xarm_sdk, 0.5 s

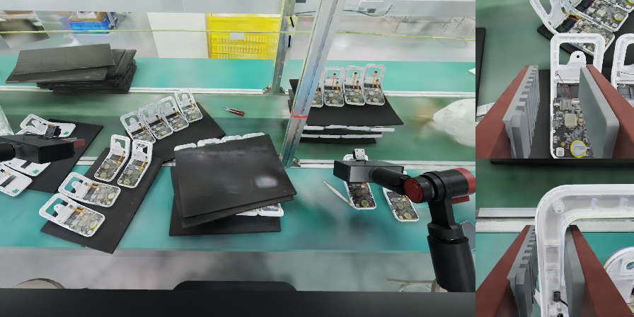R 545 -352 119, 73 -1 -69, -1 -100 0, 12. L 578 497 171, 74 -24 -63, -27 -96 4, 21. Base. Head 0 52. Camera 108 -1 697, 62 0 -79, 1 -100 1
right.set_servo_cartesian([544.6, -351.8, 119.2, 179.7, -46.6, -0.1])
right.set_gripper_position(149)
left.set_servo_cartesian([577.9, 496.9, 171.1, 176.2, -51.2, -12.7])
left.set_gripper_position(255)
base.move(0.0, 0.0, 0.0)
head.move(0.0, 51.5)

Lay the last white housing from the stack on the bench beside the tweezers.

right.set_servo_cartesian([543.2, -426.3, 64.6, 179.6, -46.7, -0.3])
right.set_gripper_position(0)
left.set_servo_cartesian([577.8, 497.0, 171.0, 176.2, -51.2, -12.7])
left.set_gripper_position(251)
